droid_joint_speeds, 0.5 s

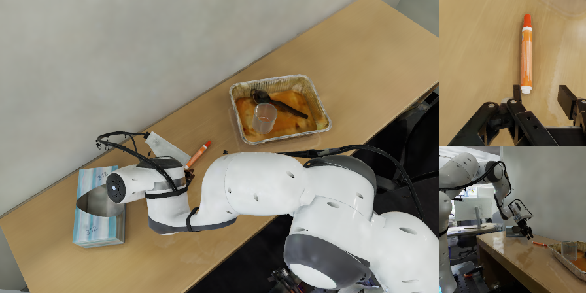R joints 17 43 8 -91 -49 115 -54, 659 137 49, 15 -60 -79, -97 -24 0, 50. Camera 280 311 974, 35 -30 -89, -64 -77 1

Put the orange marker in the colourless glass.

[-0.01, 0.01, 0.01, 0.01, -0.02, -0.02, 0.01, 0.43]
